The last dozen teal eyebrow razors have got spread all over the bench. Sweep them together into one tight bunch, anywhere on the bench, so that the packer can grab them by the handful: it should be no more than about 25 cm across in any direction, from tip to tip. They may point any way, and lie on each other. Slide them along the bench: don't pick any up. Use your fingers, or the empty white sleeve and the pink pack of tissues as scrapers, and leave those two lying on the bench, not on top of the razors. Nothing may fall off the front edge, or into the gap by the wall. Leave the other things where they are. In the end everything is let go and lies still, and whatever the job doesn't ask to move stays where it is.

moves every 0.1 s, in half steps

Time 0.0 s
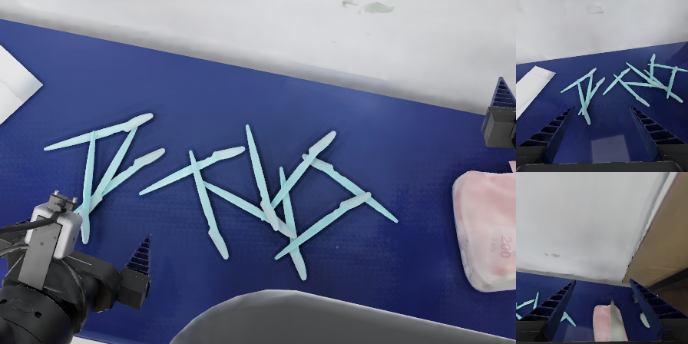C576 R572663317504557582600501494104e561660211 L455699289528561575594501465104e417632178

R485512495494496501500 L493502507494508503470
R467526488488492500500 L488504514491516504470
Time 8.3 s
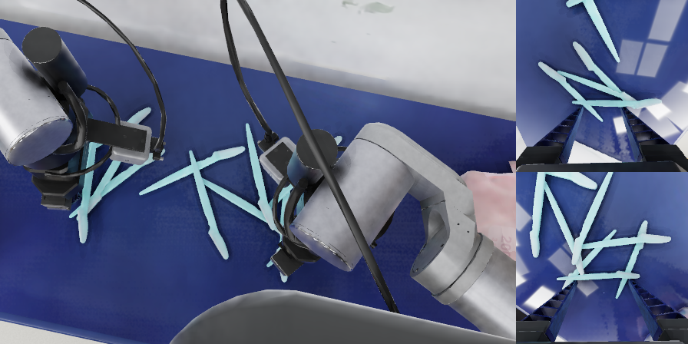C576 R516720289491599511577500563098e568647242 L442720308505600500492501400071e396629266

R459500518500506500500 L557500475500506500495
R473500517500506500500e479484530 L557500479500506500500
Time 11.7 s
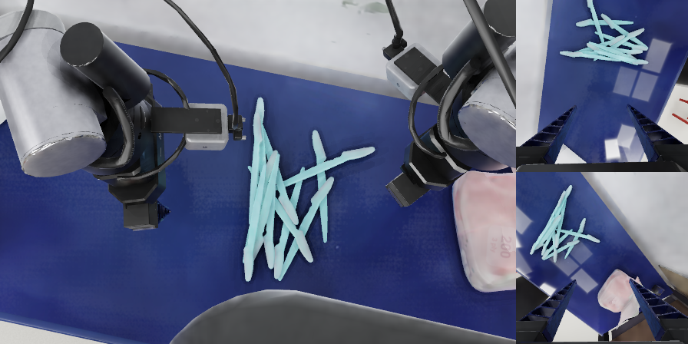C576 R548689303491599510580501560102e594621251 L470696303528596503508501400100e397626269

R503438504 L412440520502484475505
R500440502 L412438520502482475500
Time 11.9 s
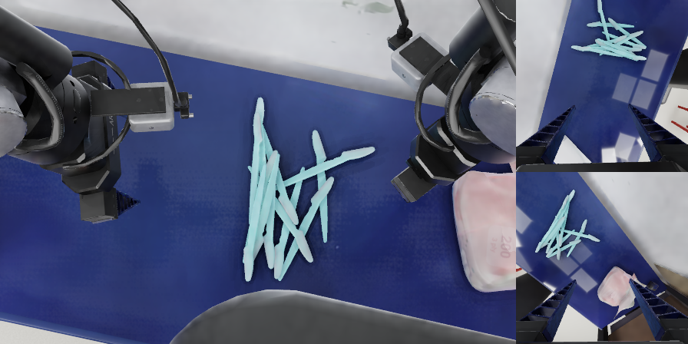C576 R548683302491599510580501560102e595617252 L461690305537593505514500401103e388619262

R499460504 L445464512502488487500
R501484504e505482505 L480492504
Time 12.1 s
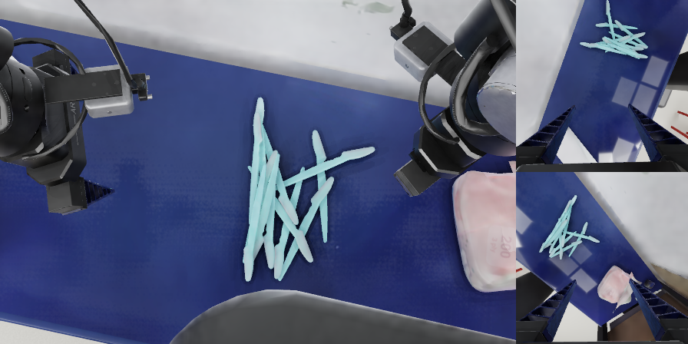C576 R548680303491599511580500561102e595616253 L456687307539592508517501402103e383614258

Re504486501
hold
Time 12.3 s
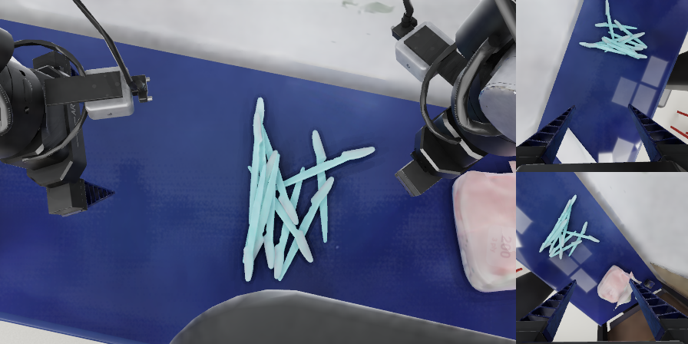C576 R548679303492599511580500561102e595614253 L456687306540592507517500402103e383614258

hold
hold
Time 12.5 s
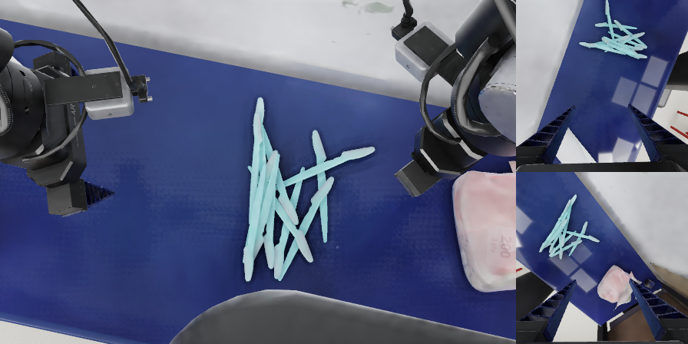C576 R548679303492599511580500561102e595614253 L456687306540592507517500402103e383614258

R481510487500500500461
R463522474500500500461
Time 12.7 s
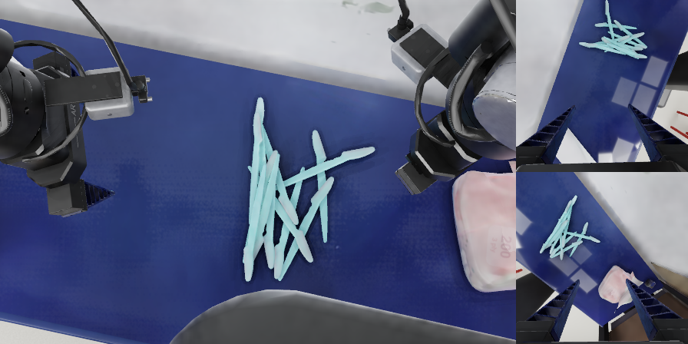C576 R546680302492599511580500560080e595615253 L456687306540592507517500402103e383614258

R448532461498500498475
R446534459498500498494e485506509
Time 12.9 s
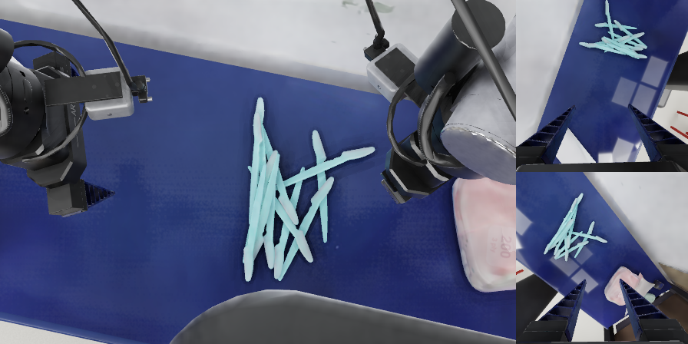C576 R542683299492599511581500559065e593617253 L456687306540592507517500402103e383614258

R450532462e488500510
R455532464
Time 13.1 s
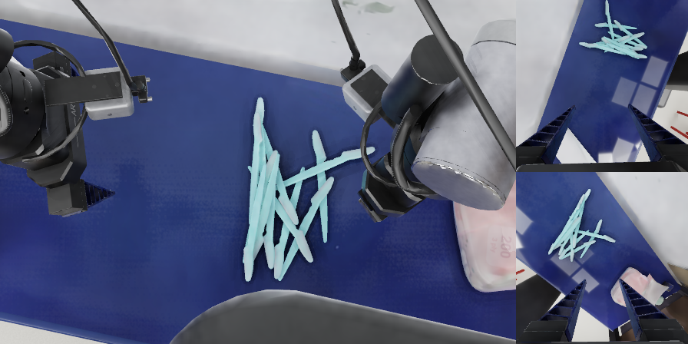C576 R536687294493599511581500559065e591618255 L456687306540592507517500401103e383614258

R450534462500500500500
R450534460
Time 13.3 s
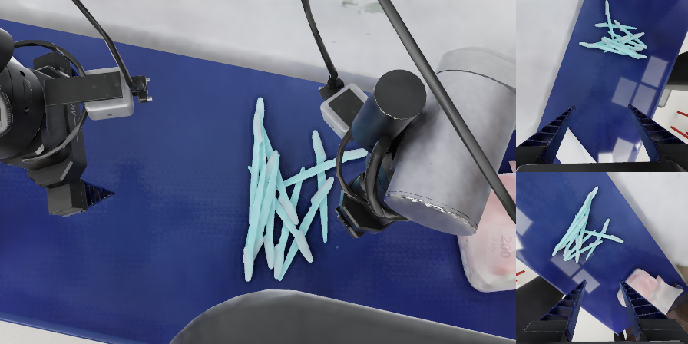C576 R531690291493599511581500559065e589620255 L456687306540592507517500401103e383614258

R450536462498502500500
R450538460e470514514
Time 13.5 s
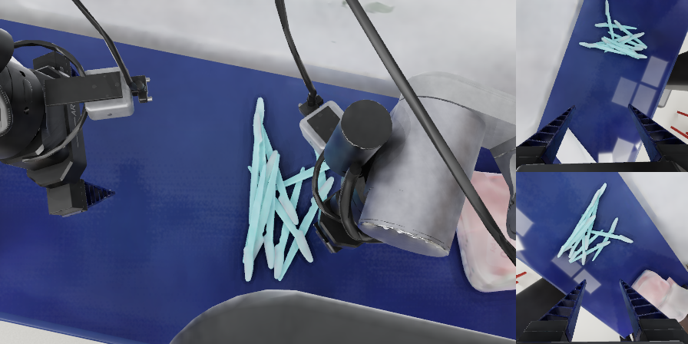C576 R525694287493599510582500558065e586623256 L456687306540592507517500401103e383614258

R454536462498502498500e472510513
R457536465
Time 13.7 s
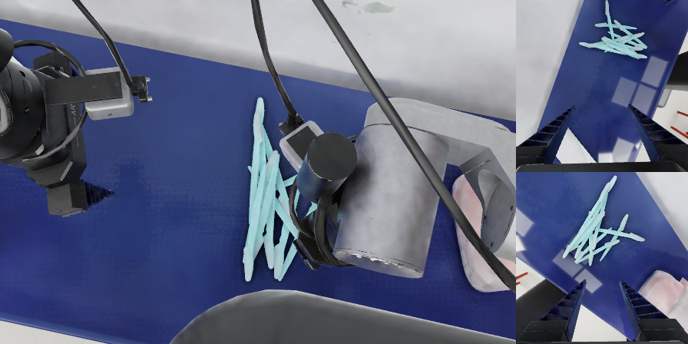C576 R521697284493599510582500557065e583624257 L456687306540592507517500401103e383614258

R453540464498502498500
R456540461496504499500
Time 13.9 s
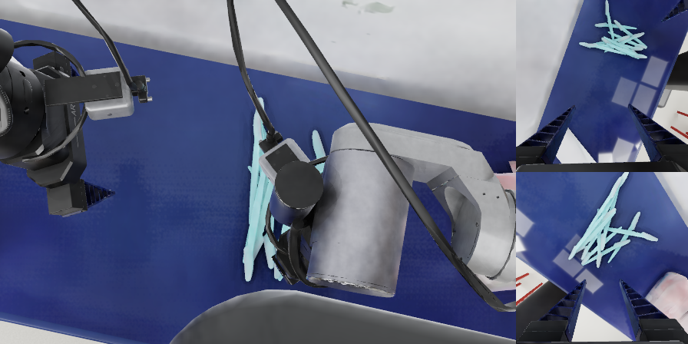C576 R517700281493599510583500556065e580626258 L456687306540592507517500401103e383614258

R459540465498506498500
R461544462498506498500
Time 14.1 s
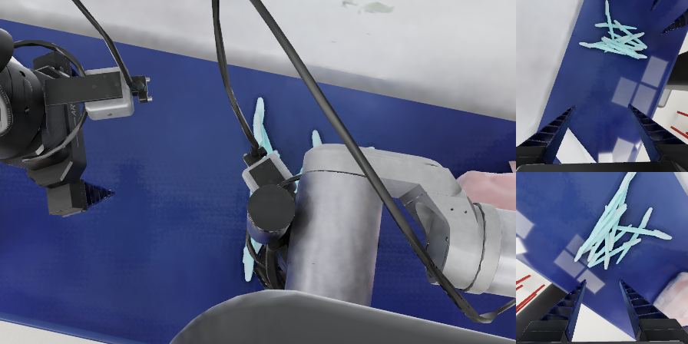C576 R512704278494599510584500554065e576630258 L456687306540592507517500401103e383614258

R461544462496506499500e460520503
R465550466493512497500e458520502
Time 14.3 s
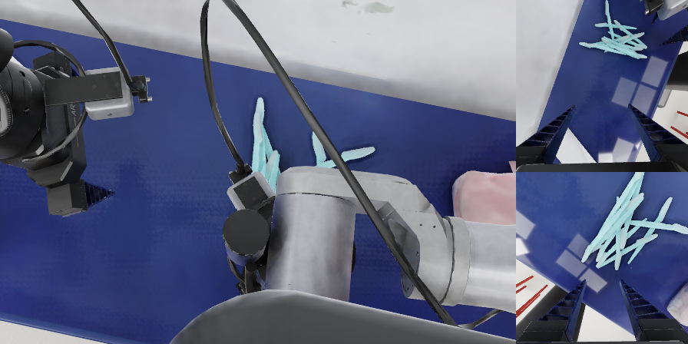C576 R507710273495600508586500551065e571633257 L456687306540592507517500401103e383614258

R468554471495518495500
R480540477495516497500
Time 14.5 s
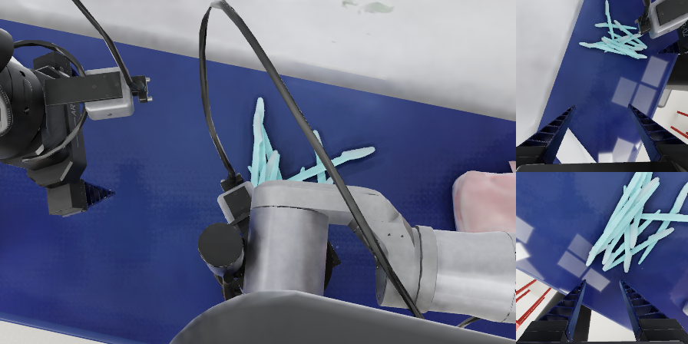C576 R504715270497600507589500545065e567635257 L456687306540592507517500401103e383614258

R494530487496506499500
R502532500
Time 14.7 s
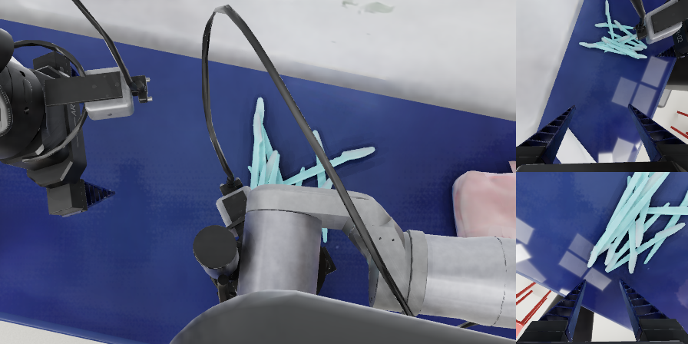C576 R503717270497600506590500544065e565636256 L456687306540592507517500401103e383614258

R502526498
R502516498
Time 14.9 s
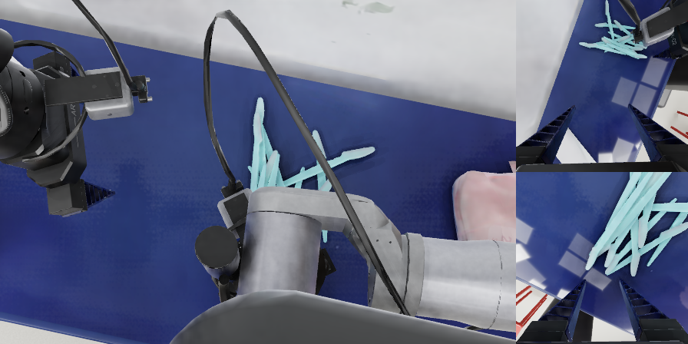C576 R504720270497600506590500544065e565637256 L456687306540592507517500401103e383614258

R492508510
R483504519500504500500
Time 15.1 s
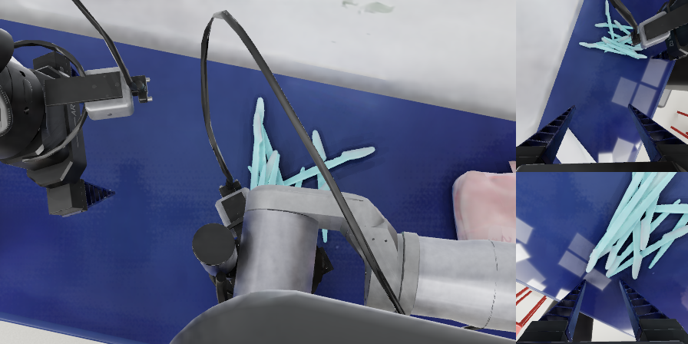C576 R502720271497600506590500544065e564637256 L456687306540592507517500401103e383614258

R476500537502502500489
R476500549500498500489
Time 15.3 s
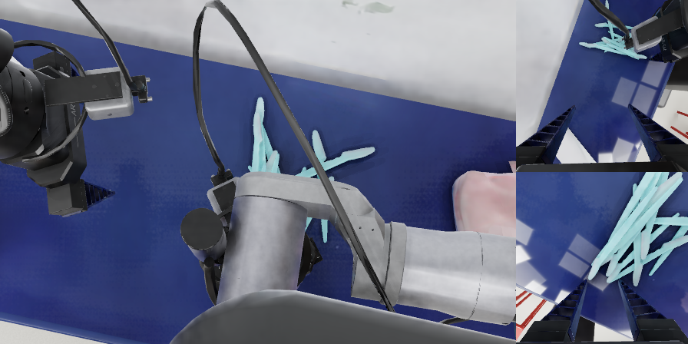C576 R500720274497600506590500544058e561637257 L456687306540592507517500401103e383614258

R490500555500488500486
R505500558502480500491
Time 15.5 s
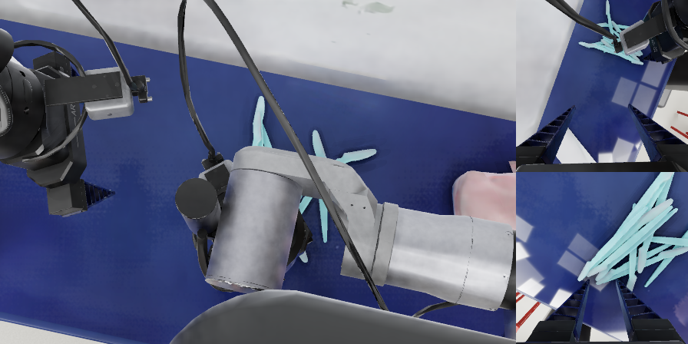C576 R499720280497600506587500549049e559635259 L456687306540592507517500401103e383614258

R520500551502472500489
R529500546500468500493
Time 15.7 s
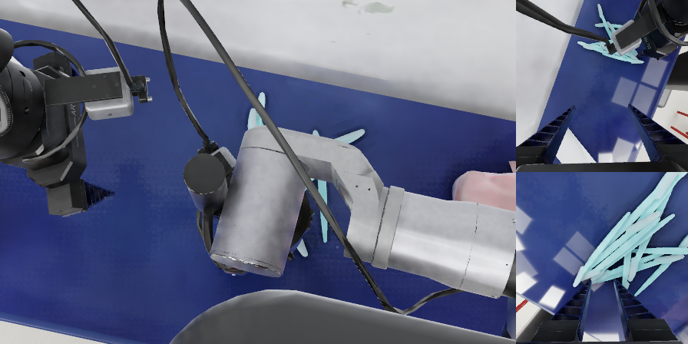C576 R501720284496600505580500560043e559633260 L456687306540592507517500401103e383614258

R532500533500476498493
R527500524502484498500
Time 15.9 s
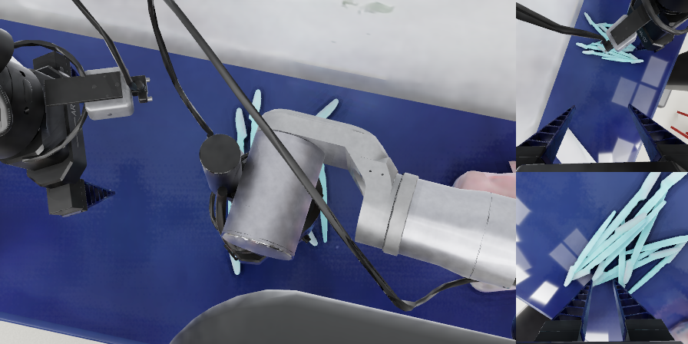C576 R504720287496600505576500565040e560632261 L456687306540592507517500401103e383614258

R503472504500492500500
R483446487
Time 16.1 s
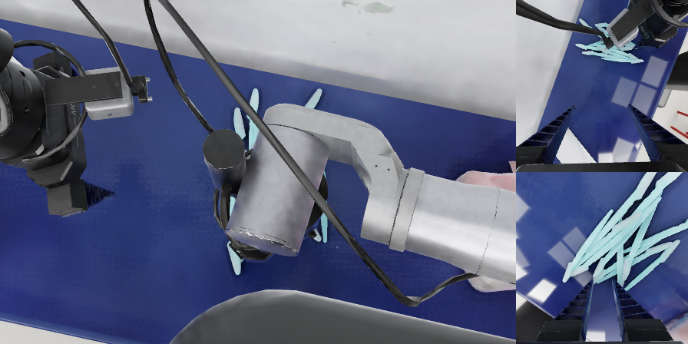C576 R504717287496600504574500567038e562630262 L456687306540592507517500401103e383614258

R519432492500512502500
R569434502502526500500
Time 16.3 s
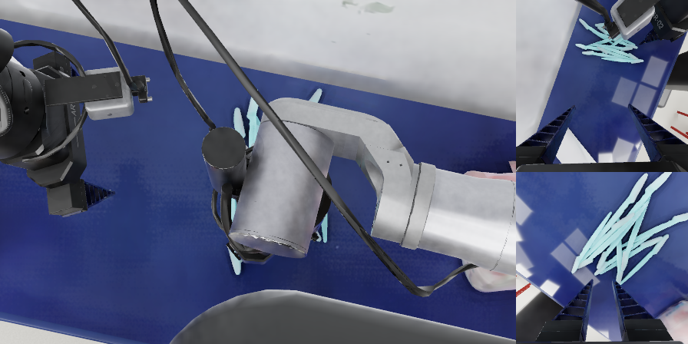C576 R508710287496600505579500562038e566628262 L456687306540592507517500401103e383614258

R597436509502532500540
R586436503500530502540
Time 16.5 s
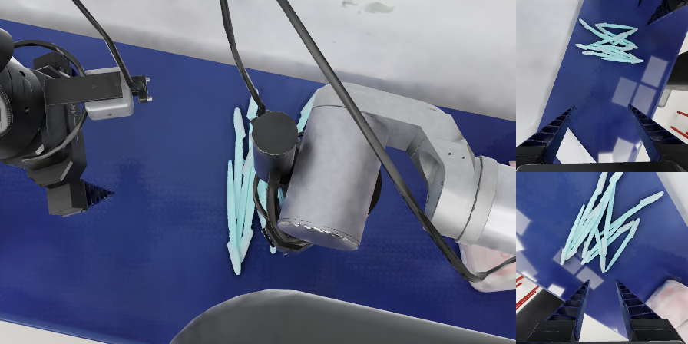C576 R515705287497600506584500555051e573625262 L456687306540592507517500401103e383614258

R592436503500532500540
R590436502500532500533
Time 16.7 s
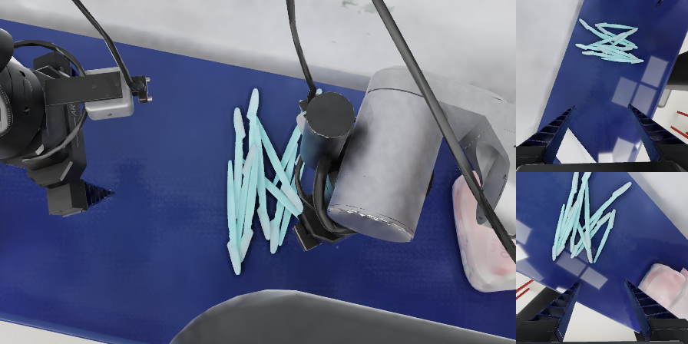C576 R527697288498600506591499541089e584621259 L456687306540592507517500401103e383614258

R592436503500532500521
R591436506500532502508
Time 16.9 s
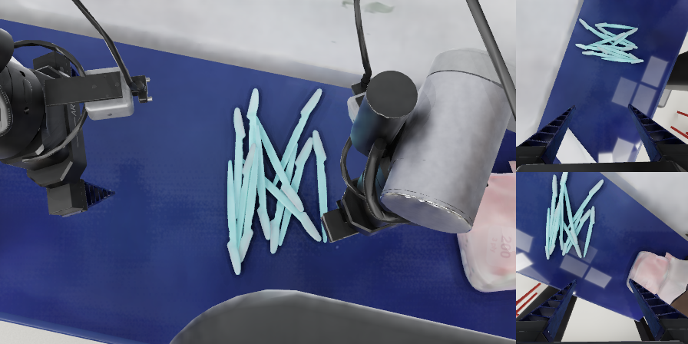C576 R537690288499600506595500530102e591617256 L456687306540592507517500401103e383614258

R554462504500520502500e543462482
R514490501e514480497
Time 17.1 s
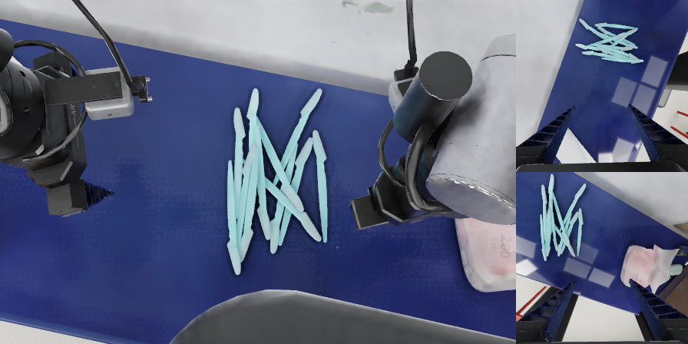C576 R542687288498600506597500524102e595614253 L456687306540592507517500401103e383614258

hold
hold
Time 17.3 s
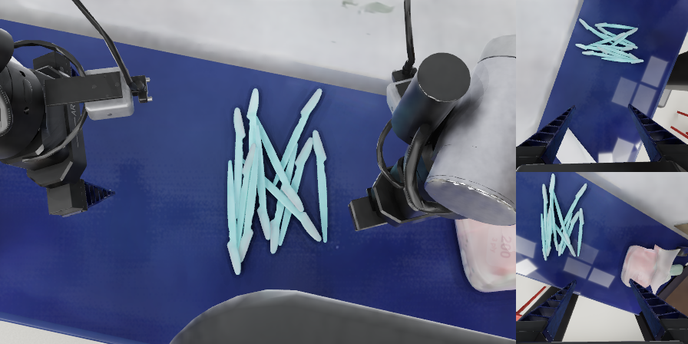C576 R541687288498600506597500525102e595613254 L456687306540592507517500401103e383614258

hold
hold
L510512488499492504460
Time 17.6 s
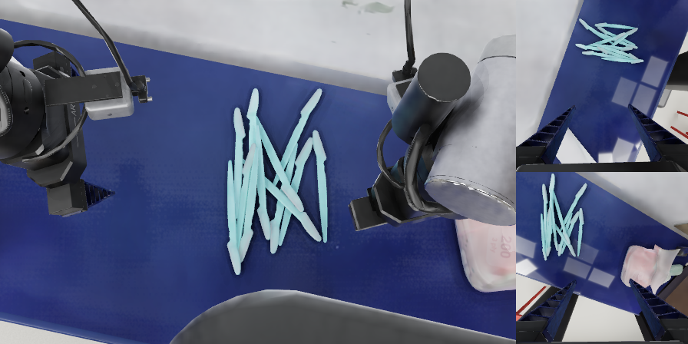C576 R541687288498600506597500525102e595613254 L457687306539592508519501402096e383614258

L518526474498484509460
L526536455496484511460
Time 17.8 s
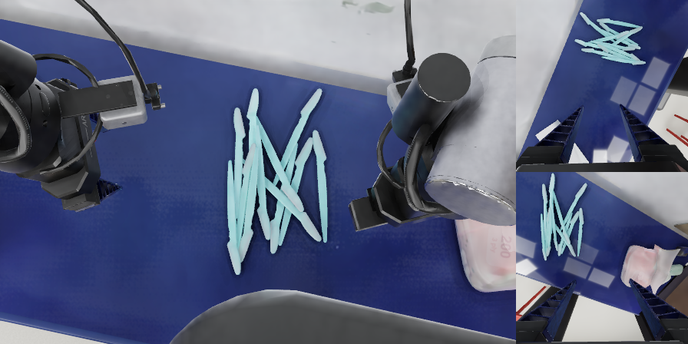C576 R541687288498600506597500525102e595613254 L458691303535593510526501403064e385617258

L529540448496482513466
L531538448496484511479
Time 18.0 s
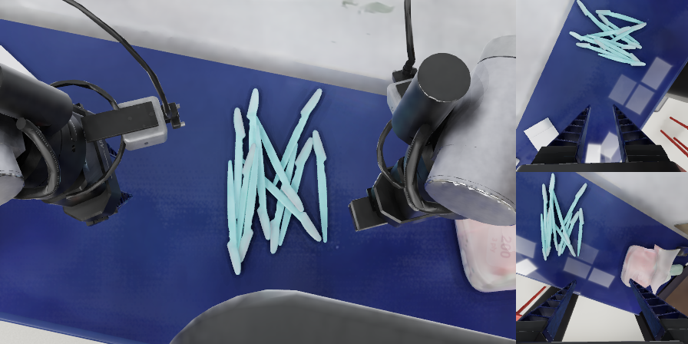C576 R541687288498600506597500525102e595613254 L461695298530595511533501406041e387622259

L531536448494484511492
L529538446494482511500
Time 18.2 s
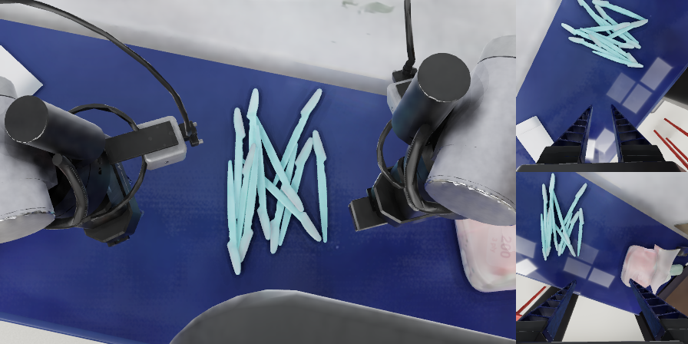C576 R541687288498600506597500525102e595613254 L464699293525596511540501408037e390627259

L531538446494484511500
L528540444492484514500
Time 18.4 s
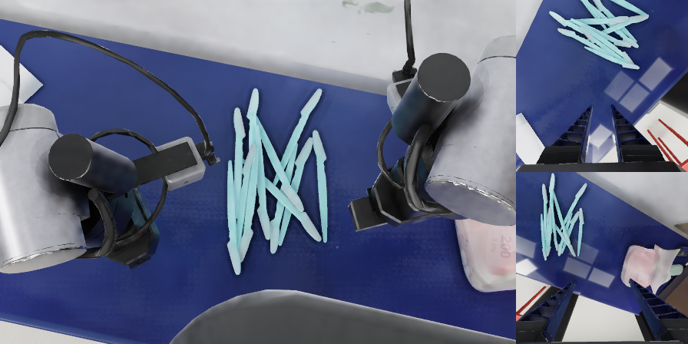C576 R541687288498600506597500525102e595613254 L467703288520597511546501411037e395633259

L527542446492484514500
L524540451492484512500
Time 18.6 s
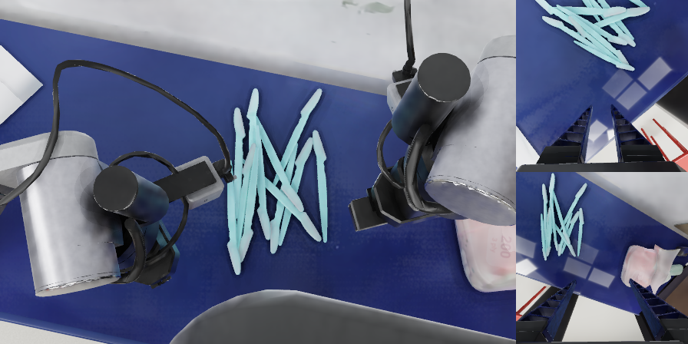C576 R541687288498600506597500525102e595613254 L470707282515598509551500414037e400639259

L516548456489480516500
L515556459487478519500
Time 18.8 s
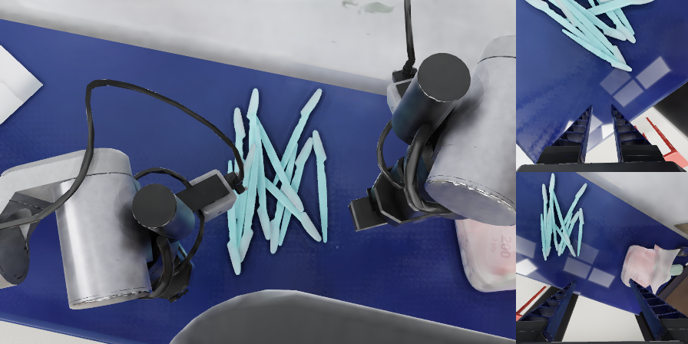C576 R541687288498600506597500525102e595613254 L471711279510599507556500417037e404642259

L509538472492486514500e535516516
L500528490497496505500e508494519
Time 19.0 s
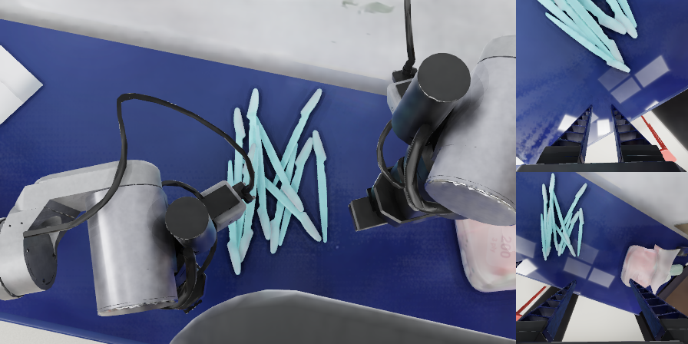C576 R541687288498600506597500525102e595613254 L473716276505600504561500421037e409645260

L496530503
L494524499
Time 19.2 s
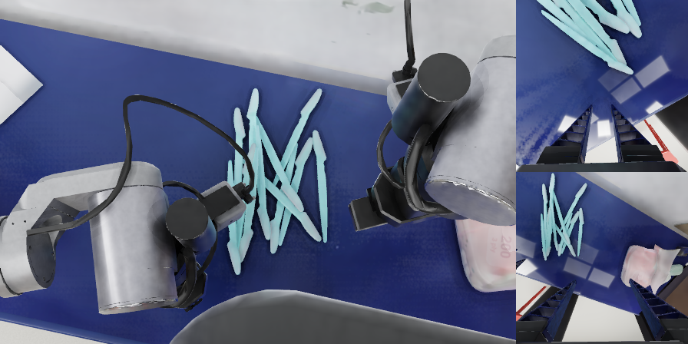C576 R541687288498600506597500525102e595613254 L472718276505600504561500421037e409644260

L496516499
L513508504
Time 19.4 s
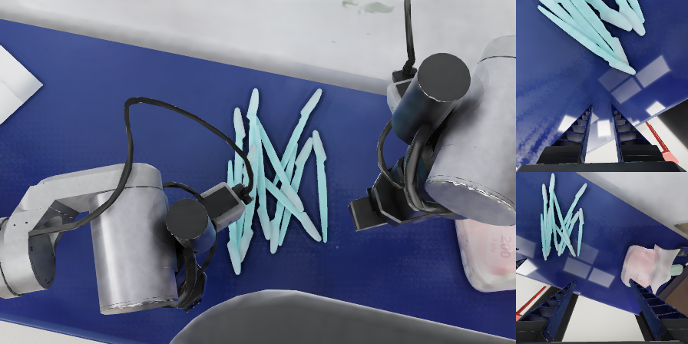C576 R541687288498600506597500525102e595613254 L472719276505600504561500421037e409645260

L526504507500498502500e527500526
L540500517500496502500e539502536
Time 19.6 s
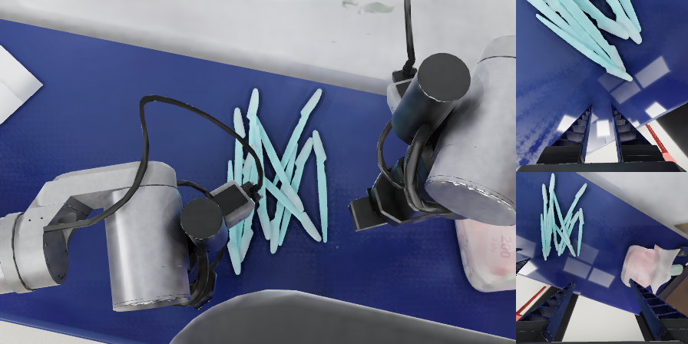C576 R541687288498600506597500525102e595613254 L476720277504600504562500422037e412645263

L547500522500496500500
L549500524500494500500
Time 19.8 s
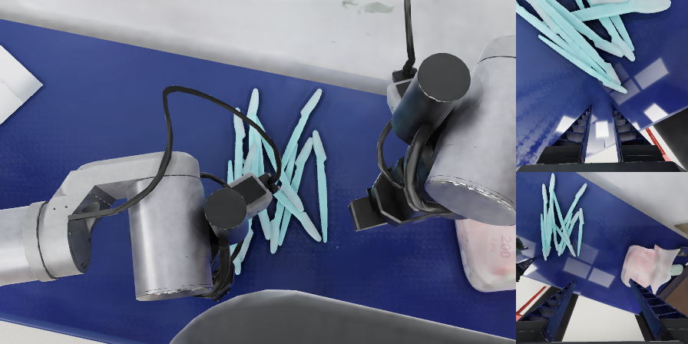C576 R541687288498600506597500525102e595613254 L481720279505600504563500423037e417646265

L549500524500494502500
L549500526500494502500
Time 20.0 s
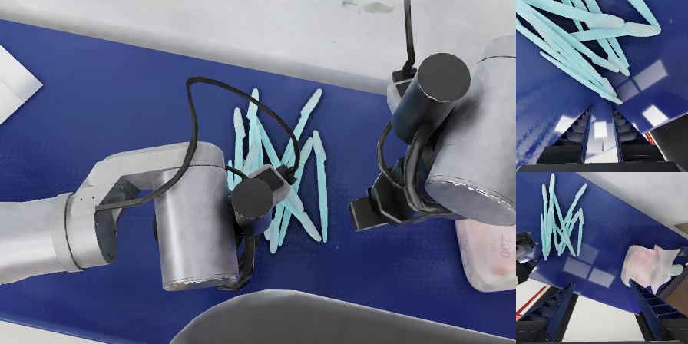C576 R541687288498600506597500525102e595613254 L485720281505600504564500424037e421647267

L547500526500494500500e549492534
L546500528500492500500e547486536
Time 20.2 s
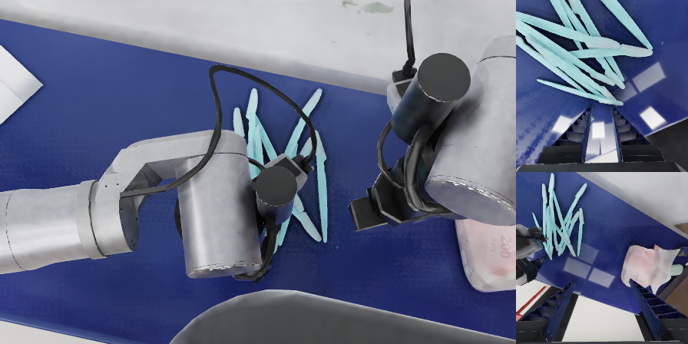C576 R541687288498600506597500525102e595613254 L492720284505600504567500426037e428646270

L545500533
L535500526500496502500
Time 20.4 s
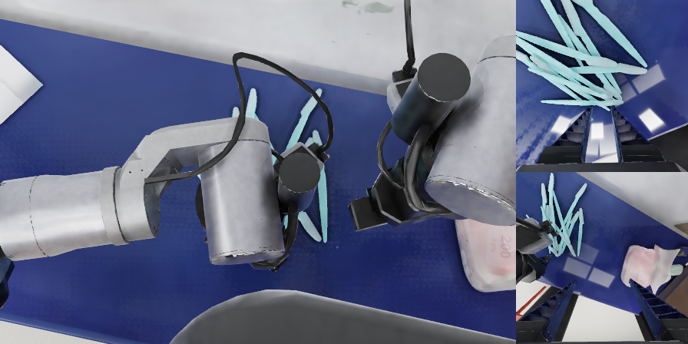C576 R541687288498600506597500525102e595613254 L496720287504600504568500427037e432646273

L526500522
L501472504
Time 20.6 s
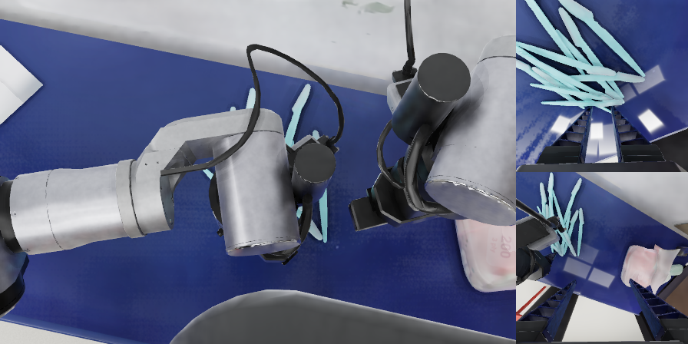C576 R541687288498600506597500525102e595613254 L498719288504600504569500427037e434645274

L479444488
L451434509507500493500e426462520
